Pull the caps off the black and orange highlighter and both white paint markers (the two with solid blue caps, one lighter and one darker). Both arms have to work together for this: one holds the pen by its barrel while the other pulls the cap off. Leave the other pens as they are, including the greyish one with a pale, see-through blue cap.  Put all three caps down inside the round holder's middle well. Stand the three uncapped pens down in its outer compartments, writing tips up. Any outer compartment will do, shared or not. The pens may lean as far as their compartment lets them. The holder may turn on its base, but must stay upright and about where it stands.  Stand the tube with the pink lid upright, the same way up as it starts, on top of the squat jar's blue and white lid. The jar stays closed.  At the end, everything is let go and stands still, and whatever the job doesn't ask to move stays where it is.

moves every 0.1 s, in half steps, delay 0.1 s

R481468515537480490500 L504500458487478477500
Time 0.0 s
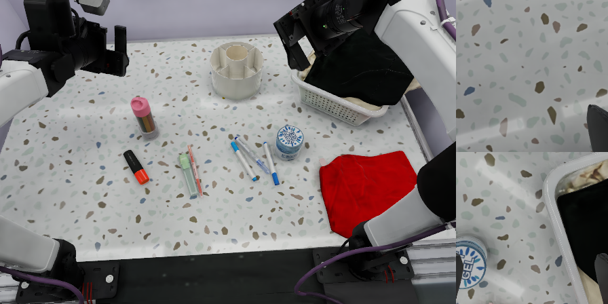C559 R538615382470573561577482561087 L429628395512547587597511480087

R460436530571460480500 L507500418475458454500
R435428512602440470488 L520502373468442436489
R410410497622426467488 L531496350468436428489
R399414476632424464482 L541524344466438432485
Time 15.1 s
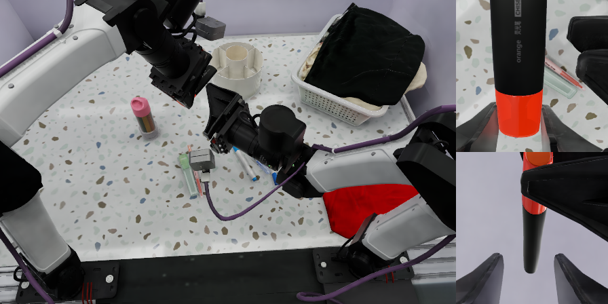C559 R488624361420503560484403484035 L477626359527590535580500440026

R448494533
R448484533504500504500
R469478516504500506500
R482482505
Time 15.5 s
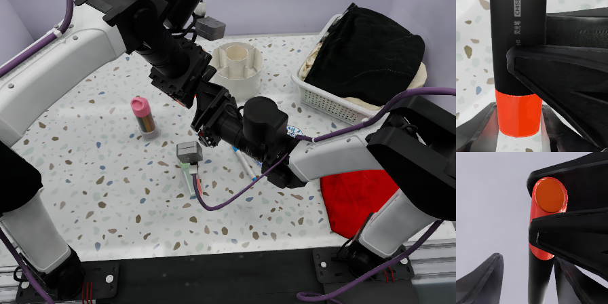C559 R481626366421504561483403485034 L476626359526590535580500440026

R490482495504498504466 L504498502
R490480495504496504466 L504498502
R492490496502498502477 L504498502
R494502494500498498486 L506498502
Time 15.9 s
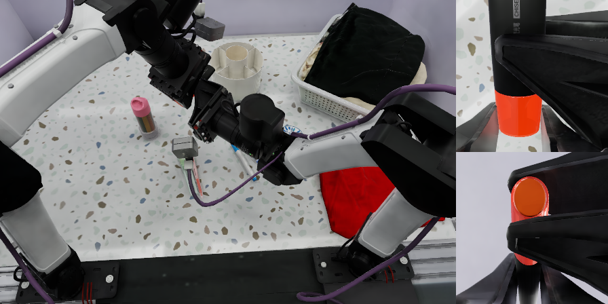C559 R480623367421501561486403483015 L476626359525590535580501440026

R496502496500498498486 L506498502
R496502496500498498486 L506498502
R496502496 L506498502500500496505
R496502496 L506498502
R496500496 L506498502
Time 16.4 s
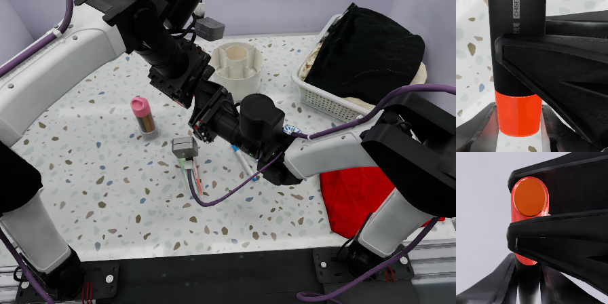C559 R480623367421501561486403483015 L476626359525590535580501440026

R496500496 L506498502
R496502496 L506498502
R498514498464498526490 L506498502
R498526498431498554490 L504498502
R496538494399498580490 L504498502
R493546490378500595490 L504498502
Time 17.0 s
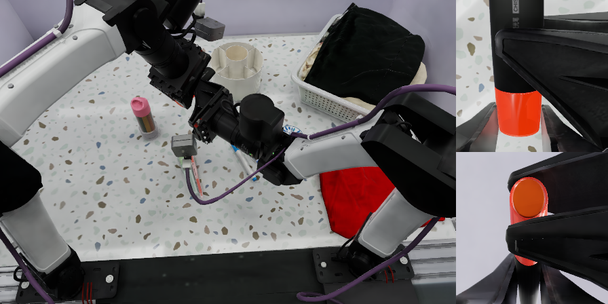C559 R480625367421502562495400496015 L476626359525590535580501440026

R485546481365500606490 L504498502
R479542475359502614490 L504498502
R474532466357502618490 L504498502
R470522462355504622490
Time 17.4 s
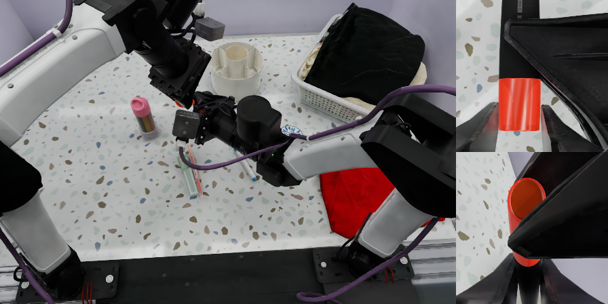C559 R479633365422505562533419548015 L476626359526590534580500440027

R468508460361504618490
R466496460367504614490
R470484468392504598490
R477474477417504579490 L496502498
